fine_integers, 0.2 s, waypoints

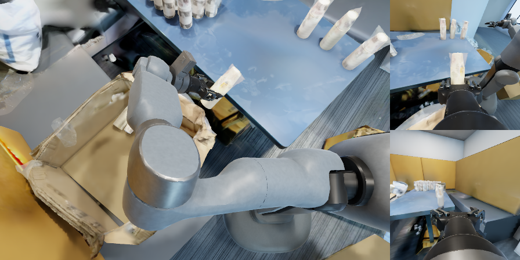R 305 -441 444, 89 39 -25, 41 -91 2, 103. L 338 381 381, 19 -68 -71, -90 -42 15, 50. Camera -23 470 1091, 28 0 -96, -1 -100 0
30533,-44069,44365,-22537,-5019,-17580,10320,33801,38130,38117,21526,-12786,7479,5043

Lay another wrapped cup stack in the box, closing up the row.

30533,-44069,44365,-22537,-5019,-17580,10320,27656,53796,33724,24717,-13086,5382,1034
